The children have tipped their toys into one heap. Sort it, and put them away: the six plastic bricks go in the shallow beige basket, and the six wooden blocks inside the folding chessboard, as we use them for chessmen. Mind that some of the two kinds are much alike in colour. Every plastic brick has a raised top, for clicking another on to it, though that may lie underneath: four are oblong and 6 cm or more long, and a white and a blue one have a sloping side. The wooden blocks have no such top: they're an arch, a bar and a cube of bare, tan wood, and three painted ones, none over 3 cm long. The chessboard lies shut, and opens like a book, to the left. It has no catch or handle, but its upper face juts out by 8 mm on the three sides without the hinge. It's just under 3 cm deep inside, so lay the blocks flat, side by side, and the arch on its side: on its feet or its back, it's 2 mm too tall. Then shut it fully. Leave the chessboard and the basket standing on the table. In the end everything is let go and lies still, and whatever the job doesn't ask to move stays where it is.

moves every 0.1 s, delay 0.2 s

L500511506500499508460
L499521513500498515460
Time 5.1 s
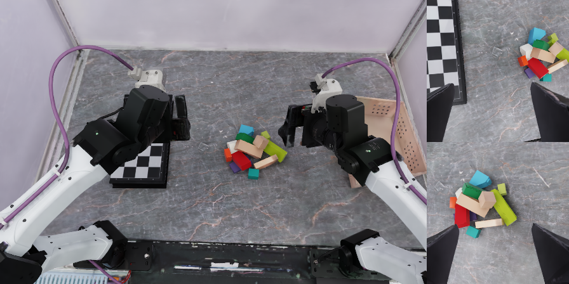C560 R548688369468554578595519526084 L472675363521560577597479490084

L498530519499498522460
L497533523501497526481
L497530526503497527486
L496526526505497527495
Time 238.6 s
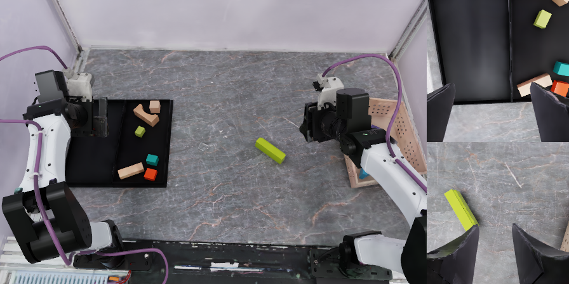C560 R563702379474562574596507528038 L415701375503582557600499496083

R541505485490504497500
R533503487492503497500
R530503486492502497500
R531503485491502497500
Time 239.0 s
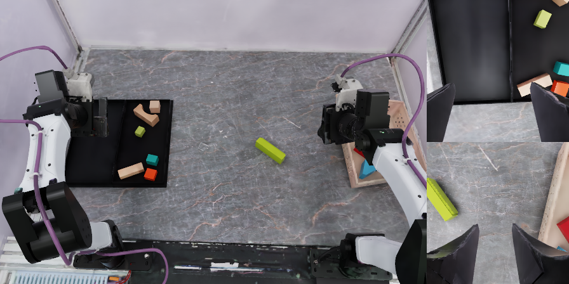C560 R575703377481567572598506520038 L415701375503582557600499496083

R537503485491503498500
R532503486492503498500
R524506486492501499500
R517509486491500500500
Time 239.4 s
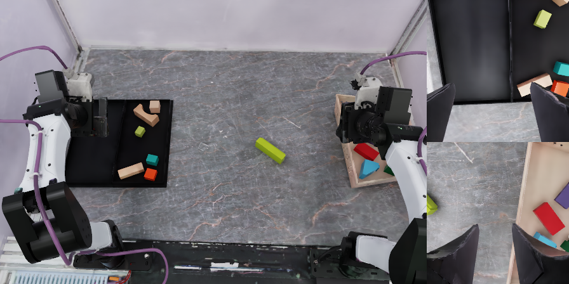C560 R587700375489570570599503513038 L415701375503582557600499496083

R516509488491500500500
R516509490492501500500
R511510490492500501500
R508511490492499501500
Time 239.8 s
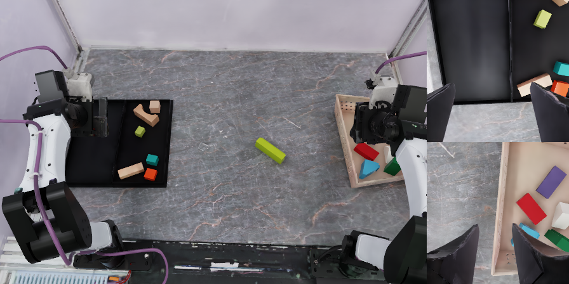C560 R594699374493572569600501509038 L415701375503582557600499496083

R506510491493499502500
R506510492493499502500
R505511492493499502500
R505510492493499502500
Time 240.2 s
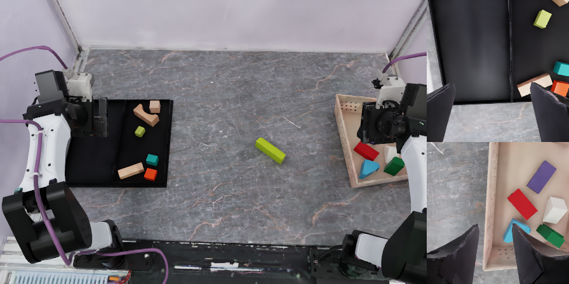C560 R598699373495573568600500507038 L415701375503582557600499496083

R502510492494499502500
R499510493494499503500
R497511493494498503500
R497510493494498503500
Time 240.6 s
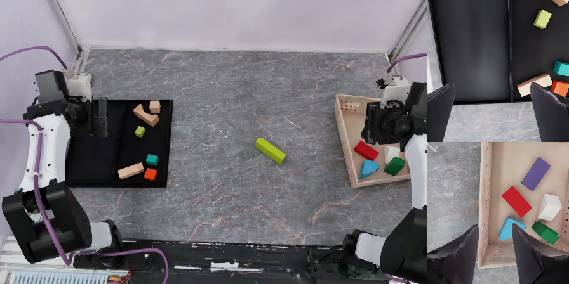C560 R601699372497574567600499506038 L415701375503582557600499496083

R497510494495498503500
R497510494495499503500
R496510494495499503500
R497507495496499502500
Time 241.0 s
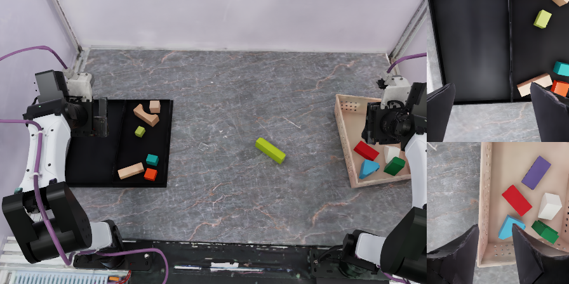C560 R601699372496575566600500506038 L415701375503582557600499496083

R498505497
R499502498
hold
hold
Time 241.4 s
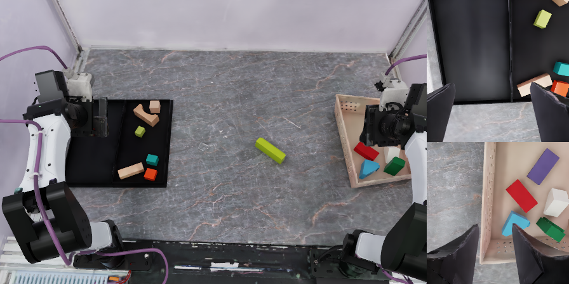C560 R600701370494578563600502507038 L415701375503582557600499496083

hold
R486503502499495499507 L491505509505499500460
R471506504497491498507 L482511518510499500460
R464508505496488497506 L478514524513499500460
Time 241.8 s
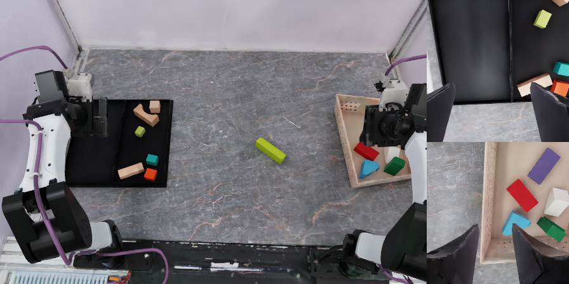C560 R600701370493578563600503508039 L415701376503582557600499496074

R458510505495487496500 L474515531516500500482
R460510504494488495500 L473512537520502501487
R464508505495489495500 L474508538521503501495
R462508506495489495500 L473507539522503501500
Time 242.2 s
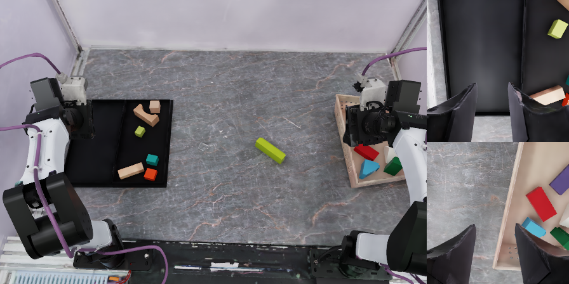C560 R588704372486580558598502522045 L409707379501579562600499500031

R462508506495490495500 L472505542523504502500
R464508505495490495500 L474504540523504502500
R462509505495490495500 L473505540523504503500
R462510505495490495500 L472503540524504503500
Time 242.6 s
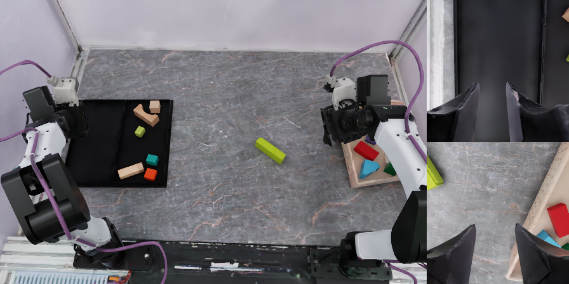C560 R575707374480584551593500538045 L401714387501569572600498501028

R464510505495491495500 L473500539524504503500
R462511504495490495500 L472500538524503503500
R462512504495490495500 L472500538525503503500
R464511504495490495500 L474498536524503503500
